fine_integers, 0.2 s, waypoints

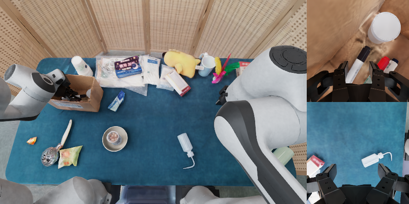R 328 -254 300, 0 -1 -100, -100 1 0, 76. L 479 414 28, 12 -31 -94, -75 -65 12, 40. Camera 148 -27 861, 36 2 -93, 5 -100 0
32806,-25378,30026,21999,-22294,73,7632,47894,41420,2758,26298,-11714,3566,3977

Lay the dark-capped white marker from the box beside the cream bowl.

32806,-25402,30036,21995,-22272,64,7630,48842,41729,2544,26357,-11941,4249,3983
